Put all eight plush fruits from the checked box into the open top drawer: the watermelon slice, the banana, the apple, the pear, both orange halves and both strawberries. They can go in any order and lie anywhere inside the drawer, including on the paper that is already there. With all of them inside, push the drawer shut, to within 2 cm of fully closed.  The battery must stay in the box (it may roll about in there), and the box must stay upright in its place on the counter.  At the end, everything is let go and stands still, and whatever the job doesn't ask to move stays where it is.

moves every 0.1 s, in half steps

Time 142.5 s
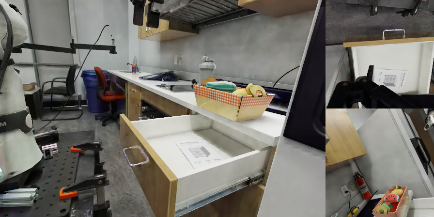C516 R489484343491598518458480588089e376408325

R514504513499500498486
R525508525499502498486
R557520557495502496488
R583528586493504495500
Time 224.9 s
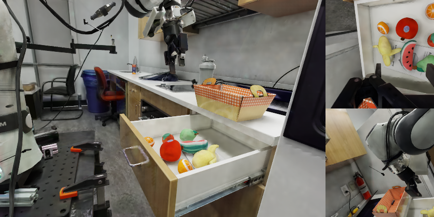C516 R517506401515590459466544583069e423404355

R696522546486522487500
R698526547486520487500
R695532544488520486500
R692538539487520485500
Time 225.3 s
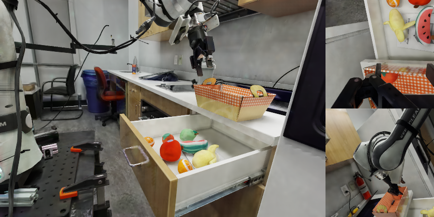C516 R544507405518585451479552583069e440414368

R665564515490516490500
R641590494494512494500
R602602477496506497500
R571602467
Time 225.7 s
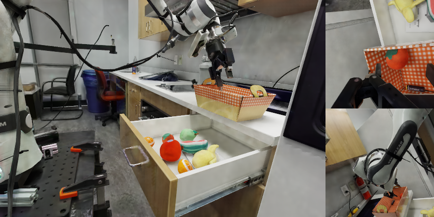C516 R562517402518582446487557581069e453426376

R547580478
R532560487
R521538500
R515524506504496500500
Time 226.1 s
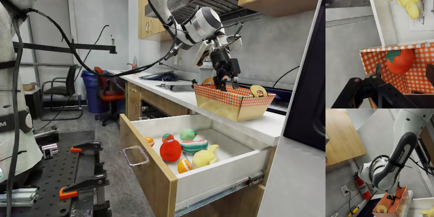C516 R565524398518582445488557581069e457430376

R512520509504496500500
R510518510504496500500
R510518510504496500500
R510518510
R508518507
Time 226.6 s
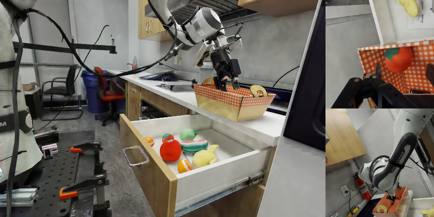C516 R566525399519582446487557581069e457430376

R505516504
R504510503
R499504503
hold
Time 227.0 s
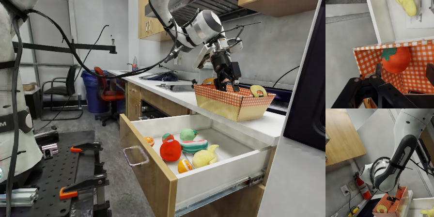C516 R567527399519582447487556582069e458431376

R499496503
R501496502
hold
hold
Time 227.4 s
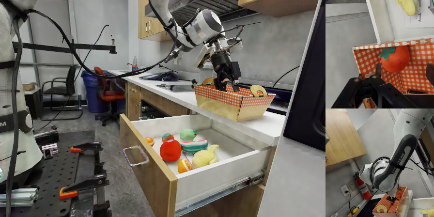C516 R567527399519583447487556582069e458431376

hold
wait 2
R505512488
R512526480
R518540471
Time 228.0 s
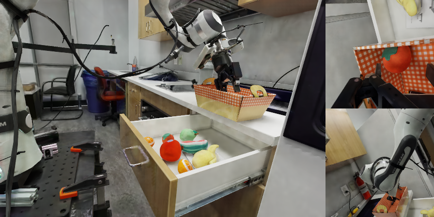C516 R567527398519583447486556582069e458431376

R521552468
R520556466
R516554468
R512546473
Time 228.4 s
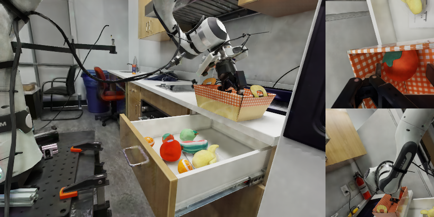C516 R571535393518583447486556582069e461434375

R507540475
R505526484
R500514488
R499504494499500498460
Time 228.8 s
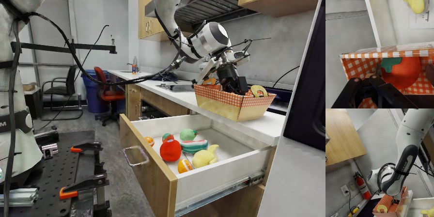C516 R571539392518583447486555582068e463435375

R498498497499500498460
R498498497499500498460
R498498497499500498460
R498498497499500498460
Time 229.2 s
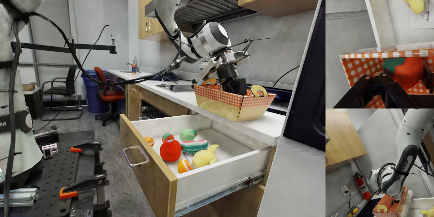C516 R571539392518583447486555582047e463435375

R498498497499500498460
R498498497499500498460
R498498497
R496500497
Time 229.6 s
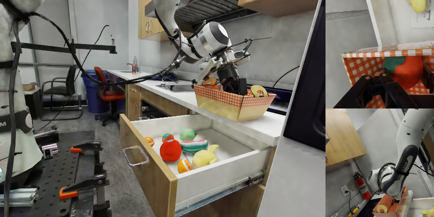C516 R572539391518583447486556582047e463435375

R496500500
R496500500
R496498500
R496498500
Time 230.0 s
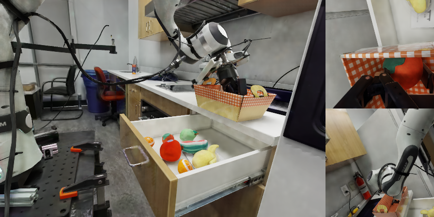C516 R572539391519582446486556581047e462435375

R496498500
hold
hold
hold
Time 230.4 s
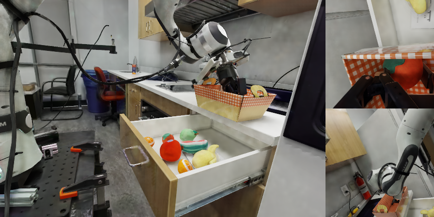C516 R571538391519582447486556582047e462435375

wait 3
R495484507
R490466515
R479422532
R466386546
R457360554
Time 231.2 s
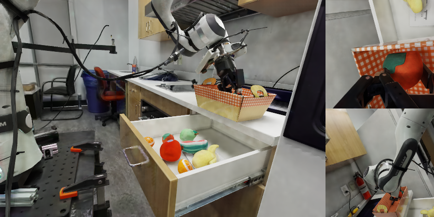C516 R570531395520583447487556582047e459432375

R452350557
R450372537
R450398517501498506490
R439430481511494519490
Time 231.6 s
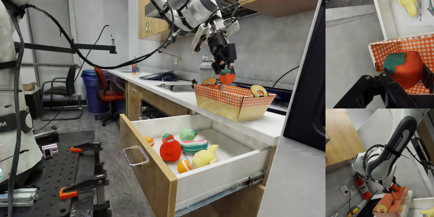C516 R563510402521583448488555582047e451424375

R424452455522490531490
R398472413533484543490
R381482381541480548490
R366494364546478550490
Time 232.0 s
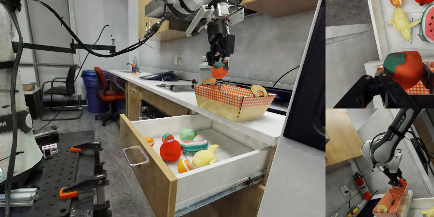C516 R551505394507591460476541588047e445415365

R358504362551476549490
R359528375554474548490
R367550386555474549490
R387586405541480532490
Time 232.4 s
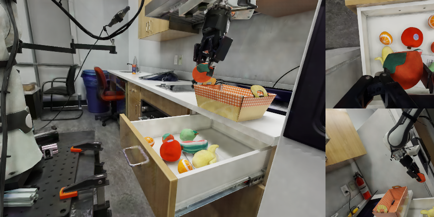C516 R529509371481597487460504592047e432406350

R404614419523486517490
R423644445512490505490
R435660466505492502490
R450670476504494500490
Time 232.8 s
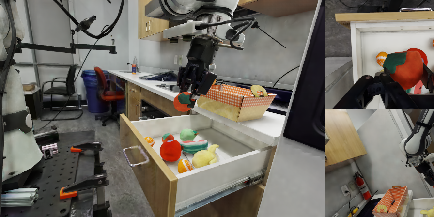C516 R516530361476597493458496591047e431405347

R463674479503494498490
R477674479
R484672479
R492650482
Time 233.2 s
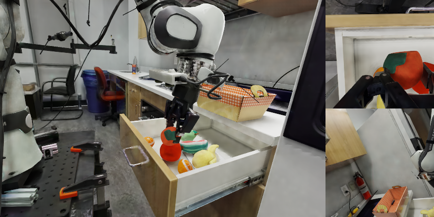C516 R508556359477597493457496590047e440409350

R498630485
R505602488
R509584492
R511566496
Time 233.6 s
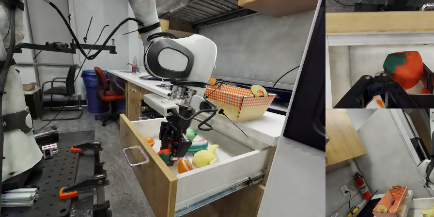C516 R506570356477597493457496590047e449414353

R512554498
R514536501
R516522505
R519512505503496501521
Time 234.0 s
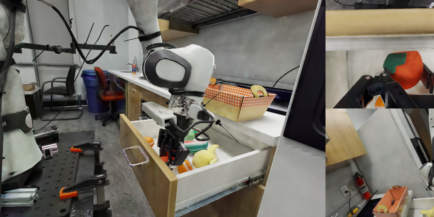C516 R505576356476597492457497590047e453417354

R519508505504496500521
R521508504504496500521
R521508504504496500513
R518508504503498501505
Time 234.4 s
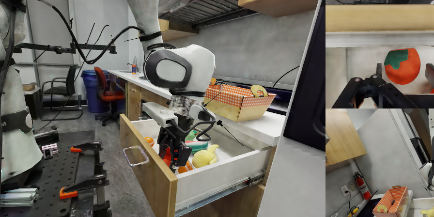C516 R506576356477597493456496590067e453418354

R515508503
R508506502
R503504501
hold
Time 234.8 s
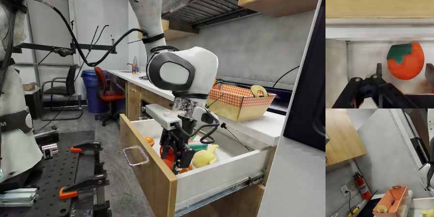C516 R508578356477597494456495590067e455419354

R496498500
R496496500
R496496500
R496496500
R496496500
R497496499
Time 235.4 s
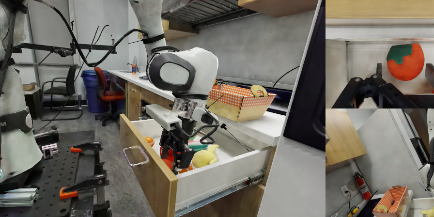C516 R507578356476597494456495590067e455419354

R498496501
R498496501
R500496500
R504476503
R508458502
R519416505
